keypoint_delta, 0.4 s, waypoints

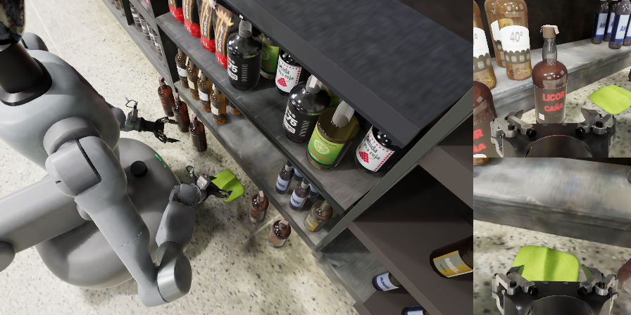R -57 1199 551, 45 73 52, 75 0 -66, 96. L -272 1158 805, 90 43 6, 6 0 -100, 96. Camera 1302, 0 87 50, 100 0 0

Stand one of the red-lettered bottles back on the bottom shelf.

R500499500498500502505500497 L578515513494501484506499494
